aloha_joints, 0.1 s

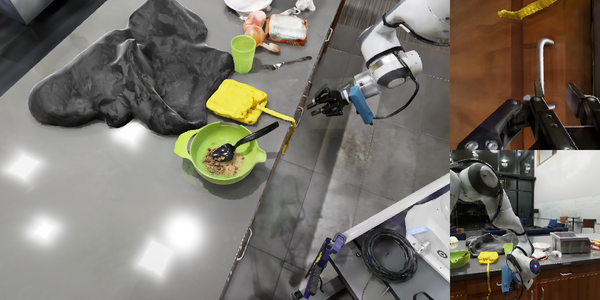R joints 1 30 -13 -134 92 124 -50, 506 40 -62, 33 71 -63, 54 41 74, 28. Camera 55 621 763, 46 -23 -86, -46 -89 -1
[0.014, 0.516, -0.226, -2.333, 1.613, 2.171, -0.867, 0.33]

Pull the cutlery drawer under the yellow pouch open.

[0.049, 0.602, -0.191, -2.268, 1.672, 2.226, -0.882, 0.33]
